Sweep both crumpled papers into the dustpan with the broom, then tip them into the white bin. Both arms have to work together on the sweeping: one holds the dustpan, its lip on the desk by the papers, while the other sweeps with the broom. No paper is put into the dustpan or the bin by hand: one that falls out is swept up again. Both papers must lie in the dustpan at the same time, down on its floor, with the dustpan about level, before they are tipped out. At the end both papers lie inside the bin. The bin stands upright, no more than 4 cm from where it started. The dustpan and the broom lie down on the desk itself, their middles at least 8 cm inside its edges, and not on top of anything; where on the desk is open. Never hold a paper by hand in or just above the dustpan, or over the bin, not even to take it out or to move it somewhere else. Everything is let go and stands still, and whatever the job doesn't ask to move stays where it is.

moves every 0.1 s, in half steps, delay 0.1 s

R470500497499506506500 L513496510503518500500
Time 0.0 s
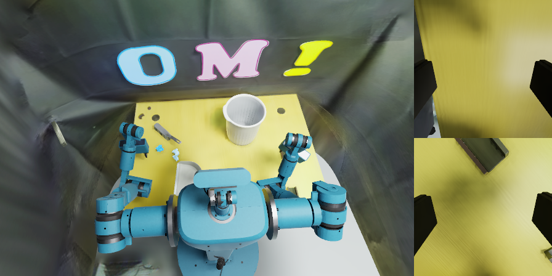C559 R605808407499596528578518440072e580800358 L392820413498600500600502509072e391794358

R444500495499512508500 L528492517506536501500
R414498495500516513500 L541488524506550501500
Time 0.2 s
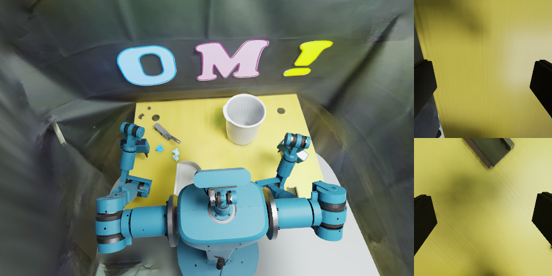C559 R600808406497596528576520438072e577799357 L394820414498600502600502499072e390793358

R397498493498520517500e458500471 L550484533507562502500
R388500492496520518500e495512471 L551482534508566501500
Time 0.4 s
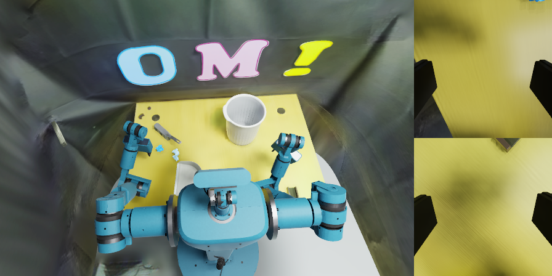C559 R590808406494596528569524432072e571798355 L399818418498600505597503476072e389792360

R396502491498520517500 L550484533508564501500
R394498490496520515500 L550484533507564502500
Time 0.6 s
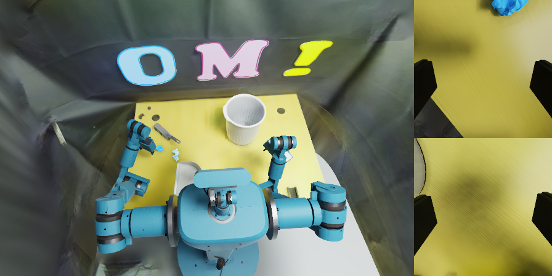C559 R578807406489596527561528426072e570799352 L404816422500600508588504452072e387789362

R394496485495520514500 L550482533505566504500
R398494482493522510500 L548482534504564505500
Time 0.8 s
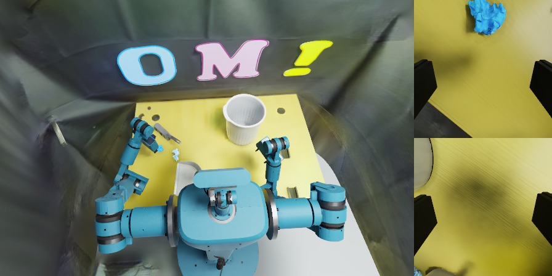C559 R566807404485595527553530421072e569800350 L410815426501599510572506431072e386786365

R397492477490522510500 L550482533503564508500
R396488476488524511500e504490519 L550482533502566509500
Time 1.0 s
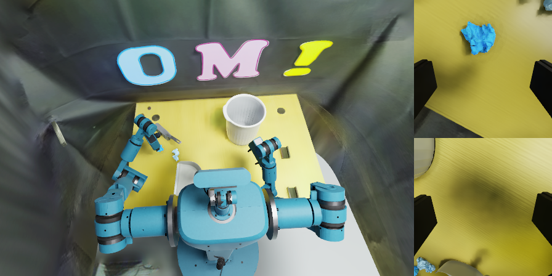C559 R554806402483595525544530415072e569799349 L415813429501599511552509415072e385782369

R399486473487524510500e503484528 L548482534500566510500
R404484470485524506500 L548480534498564511500
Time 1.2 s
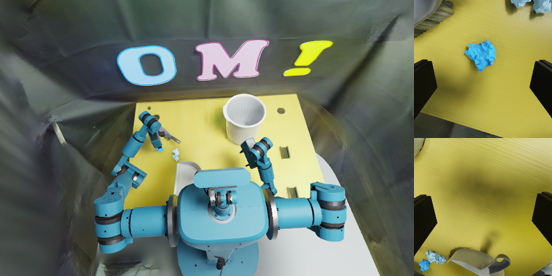C559 R542805399480596521534527410072e569798351 L420811433500599511527510404072e385776373

R402482467483524508500 L547480532497564512500
R402480467483524508500 L549480531498564514500
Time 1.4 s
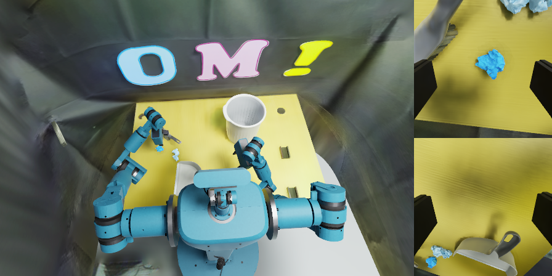C559 R531803395479596516524521405072e568795355 L425809437498600510501510400072e387770378

R405480464482526506500e501456557 L549480531496564515500
R405478461481524504500e502450562 L549480531496564515500
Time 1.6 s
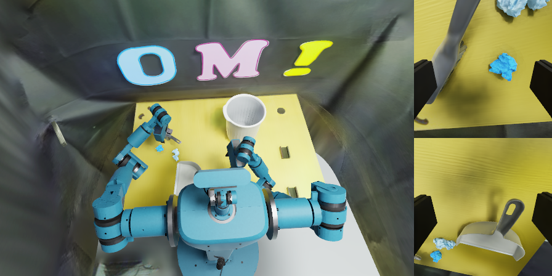C559 R519801391477597511514514402072e567791360 L430808441495599509475508403072e390764382

R408480464481524504500 L546480531498564514500
R426484476486520505500 L538484524498550511500
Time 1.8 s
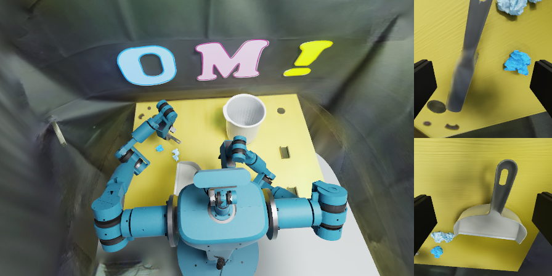C559 R508798387476597505504506400072e566786366 L435806444492599509451504413072e394758386

R444488479490514503500e501462537 L530488517499536508500
R473494491494508502500e507476525 L518494507498518504500e528496504
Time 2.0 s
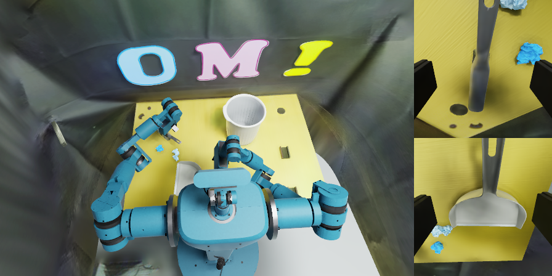C559 R500796383474596502497501400072e565781370 L439804447489599510437501423072e398754388

L507498500e516508498
L506500498
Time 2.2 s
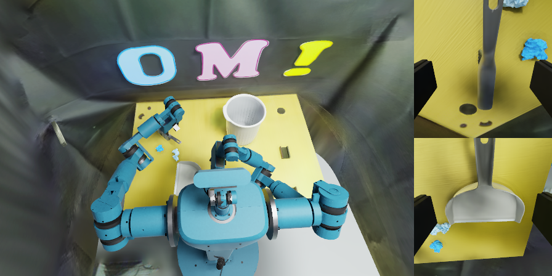C559 R498796383473596500495499400072e566779372 L440803448489599510433500426072e400753389

hold
hold
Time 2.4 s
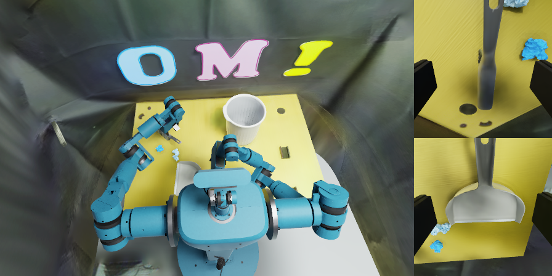C559 R498796383474596501495499400072e566779372 L440803448489599510433500426072e400753389

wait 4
R494528499502500499493 L500516500496502495492
R490556497502500499493 L496536498490502490492
R492574496500500500488e540524497 L492548496486502485487
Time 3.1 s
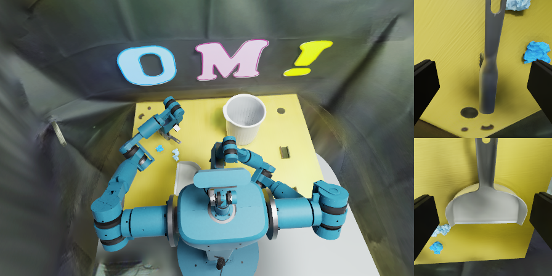C559 R497800383473596502495500400067e567781371 L441806448491599508432500427066e400754388

R490586497500500500490e546524498 L490554497485502484489
R493580500499500498489 L489552496485500486487
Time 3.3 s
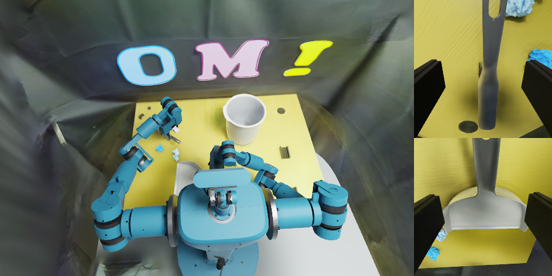C559 R496808383473596502495501400059e571784370 L440811447497600503431500428057e399756388

R490574497499500498492 L492548496488500487491
R490554497500500500493 L498538497494502492493
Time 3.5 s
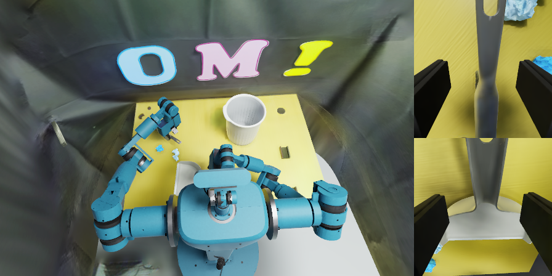C559 R495816382473596501495500400052e574786369 L439817447503600498431500428049e398757387

R493538498500500500495e519498508 L500532497497500500495
R493532500500500500494e518492517 L500532497498500501494
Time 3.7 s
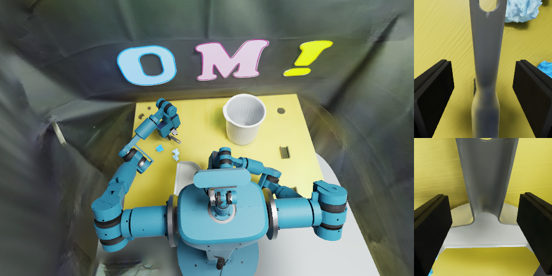C559 R493822382473596501495500400048e576788368 L439821447505600496431500428044e398758386

R495530504500500500495 L500532497
R498516501 L500518497
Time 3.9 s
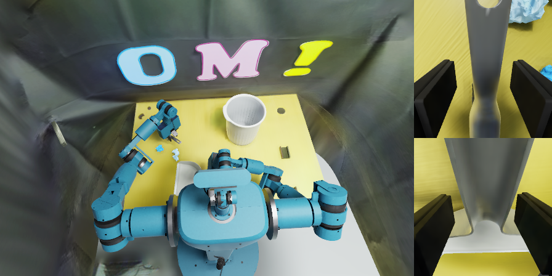C559 R493825382473596501495500400044e578788369 L439824446505600495431500428040e398760386

L500504497
hold
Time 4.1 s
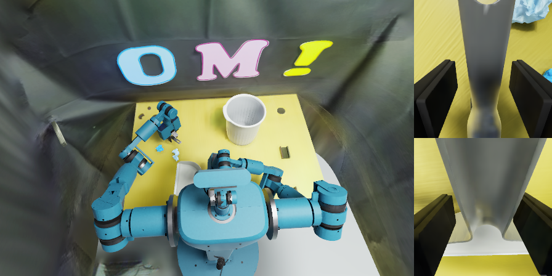C559 R493826382473596501495500400043e578788369 L439826446505600495431500428040e398760386

hold
R500500500500500500460 L500500500500500500460
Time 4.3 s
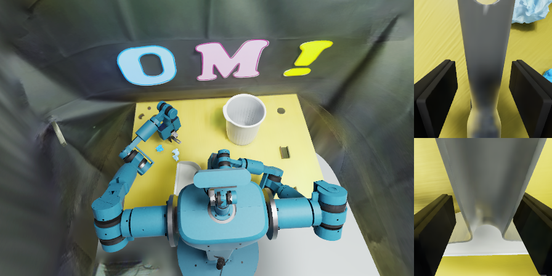C559 R493826382473596501495500400043e578788369 L439826446505600495431500428040e398760386

R500500500500500500460 L498500501500500500460
R500500500500500500470 L500500500500500500474
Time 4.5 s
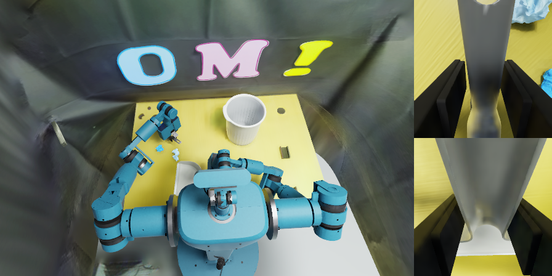C559 R493826382473596501495500400027e578788369 L439826446505600495431500428023e398760386

R500500500500500500475 L500500500500500500481
R500500500500500500475 L500500500500500500481
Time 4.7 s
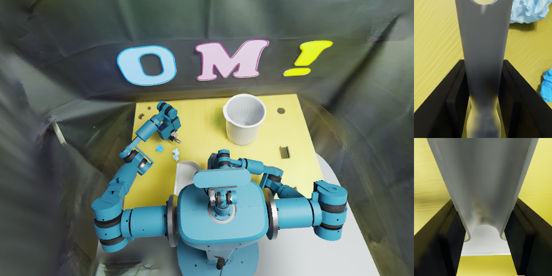C559 R493826382473596501495500400025e578788369 L439826446505600495431500428019e398760386

R500500500500500500475 L500500500500500500481
R500484500 L500472500
R500466500 L500446500
R503462510 L485436486500510497490
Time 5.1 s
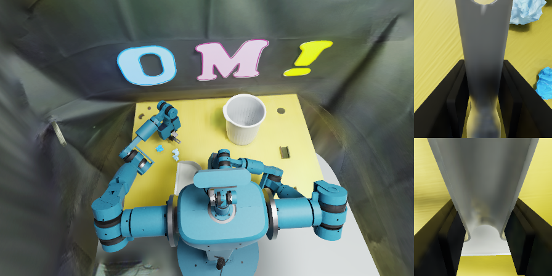C559 R493825383474596501495500400025e578787369 L439823445504600494430499428019e398760386

R507464522500502500490e509468536 L471434472500520497490
R513484538500506503490e528474537 L447466447502532499490
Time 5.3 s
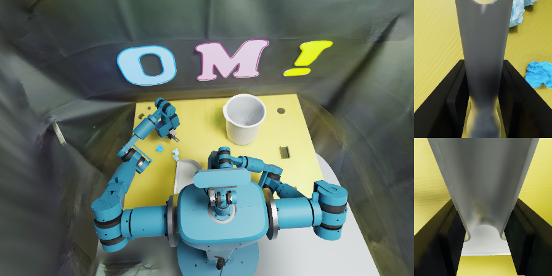C559 R493821384473596501495500400025e578785372 L437815443505600494427500432019e394758386

R523502553501508504490 L432494426502544499490
R524506555502508503490 L422504421500548500490
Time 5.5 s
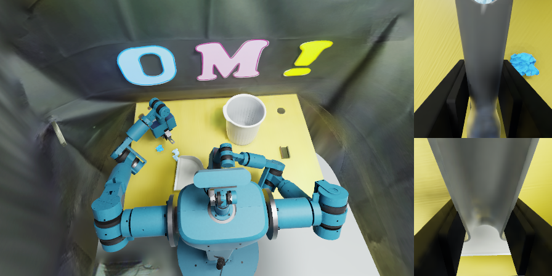C559 R495819388472596502492500400025e580782375 L431811437505600495417501444019e386759384

R524506555501508502490 L419502423501550502490
R522502556500506500490 L417504427501550502490
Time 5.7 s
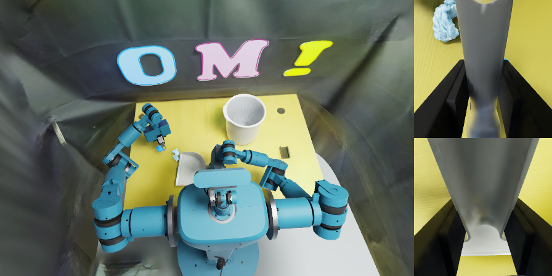C559 R497820394471596503490500401025e584782376 L423812428504600494408501461019e376762379

R521498557500508500490 L416504428498550501490
R521492557500508497490 L411504432498550501490
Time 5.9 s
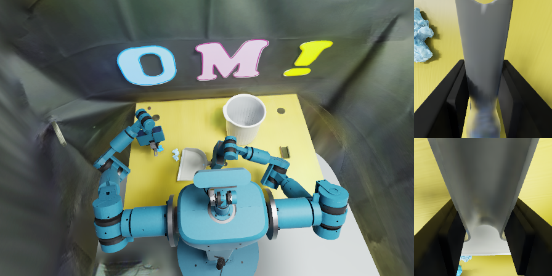C559 R500820400471596504487500401025e585781378 L414812420502600493402501480019e366763374

R521490557499508496490 L412504436501550502490
R515492546499506496490 L429502449501540502490
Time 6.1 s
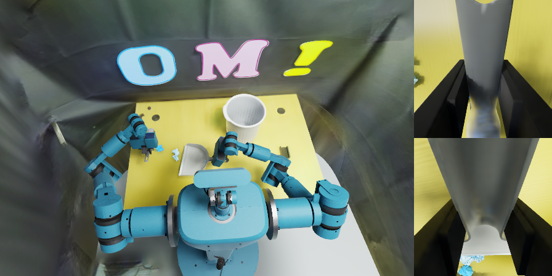C559 R502819406472596505484500401025e586779380 L405812413500600493400500501019e357763368

R511494534499504496490 L447502463500528500490
R506496518 L470502480500514500490
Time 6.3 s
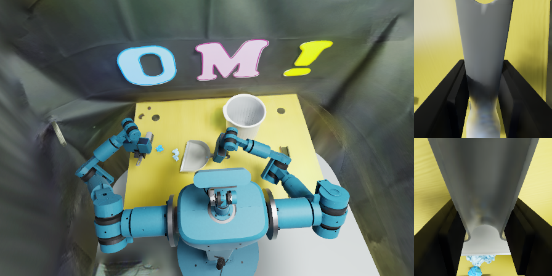C559 R504819411474596505482500402025e586776382 L398813408499600493401500515019e350762363

R501498504 L491500494
hold
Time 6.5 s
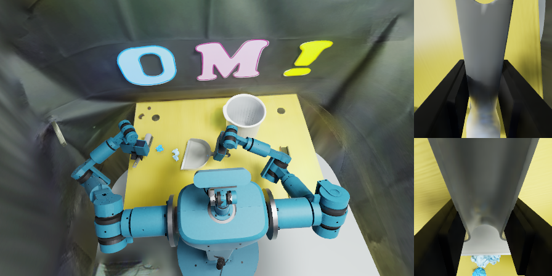C559 R504819413475597505481500402025e586775383 L395813406498600493402500519019e347761361

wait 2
R497514500500500497490 L500524500
R496530501499500496490 L500546500
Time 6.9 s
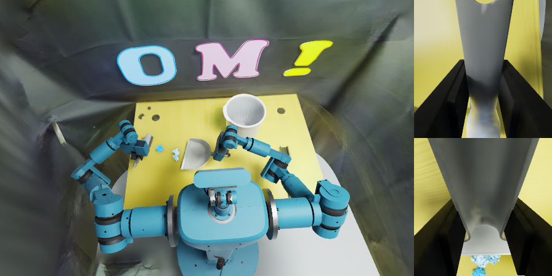C559 R504819412475597505481500402025e586776383 L395814406499600493402500519019e347762361

R497528500499500496490 L500544497498500501490
R499524498499502496490 L500536497
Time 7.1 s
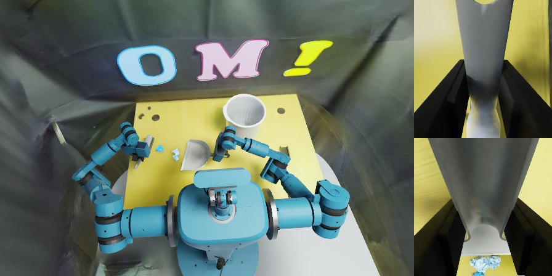C559 R503822413477597504481500402025e585776382 L396818406499600493402500519019e348764360

R502520499 L502528499
R502516499 L500522500
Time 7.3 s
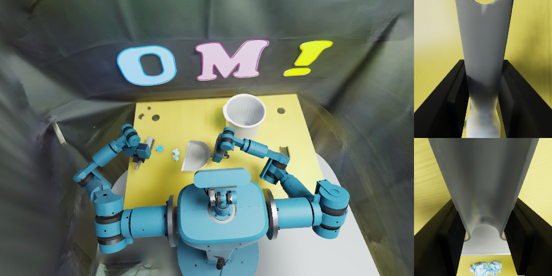C559 R503824412478597504481500402025e584776382 L396822406499600492402500519019e348766359

R503508500 L500512500
hold
